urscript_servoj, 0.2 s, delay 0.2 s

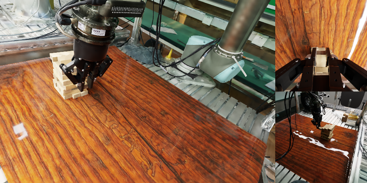R joints -13 -79 97 -110 -100 -100, 554 -72 81, -1 -19 -98, 100 -4 0, 25. Camera 757 244 371, -66 -45 -60, -67 71 21
servoj([-0.2184, -1.3724, 1.7003, -1.9157, -1.7507, -1.7537])
rq_move(185)

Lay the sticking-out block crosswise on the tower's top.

servoj([-0.3344, -1.3756, 1.6544, -1.8304, -1.5646, -1.8690])
rq_move(186)
